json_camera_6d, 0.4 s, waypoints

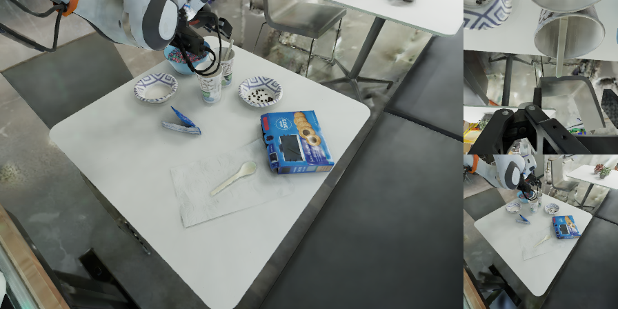R -38 -370 705, 41 -7 91, -82 -46 34, 66. Camera 558, -1 -57 -82
{"arm": {"position": [-0.038, -0.370, 0.705], "rotation": [-0.395, 0.884, 0.249, -0.820, -0.461, 0.339], "gripper": 0.066}}

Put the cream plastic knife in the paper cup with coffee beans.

{"arm": {"position": [-0.052, -0.378, 0.656], "rotation": [-0.394, 0.886, 0.245, -0.820, -0.459, 0.342], "gripper": 0.088}}
